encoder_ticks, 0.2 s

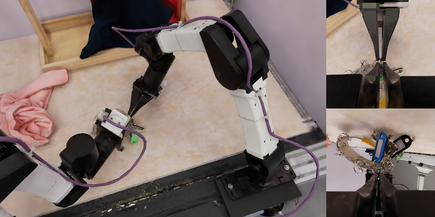R joints 25 123 87 -59 -44 65, 277 -22 76, -35 61 -71, -72 -66 -21, 6. L joints -56 102 17 78 -10 11, 251 3 85, 70 -71 -11, -71 -67 -21, 6. Camera -118 3 724, 50 -15 -85, -30 -95 -1
2330,3447,3038,1378,1548,2788,6,1410,3203,2244,2936,1933,2173,6

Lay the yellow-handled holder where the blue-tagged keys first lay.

2331,3444,3038,1375,1549,2787,0,1409,3199,2244,2936,1932,2177,21
